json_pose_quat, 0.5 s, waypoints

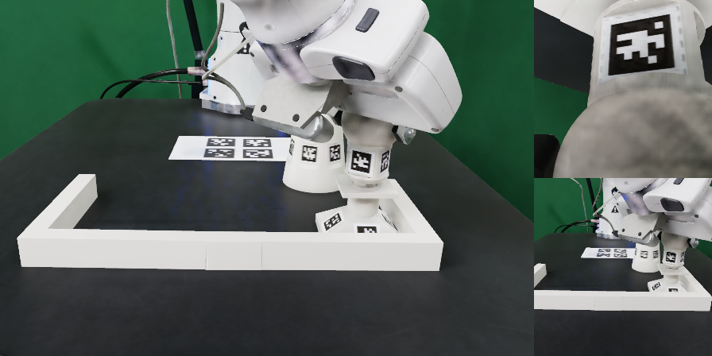R 599 101 128, -43 55 -72, -79 -61 1, 60. Camera 1082 -41 249, -93 8 -35, 8 100 3
{"arm": {"position": [0.599, 0.101, 0.128], "rotation": [0.162, -0.832, 0.410, 0.337], "gripper": 0.060}}

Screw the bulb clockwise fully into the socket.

{"arm": {"rotation": [0.161, -0.833, 0.409, 0.336], "gripper": 0.080}}
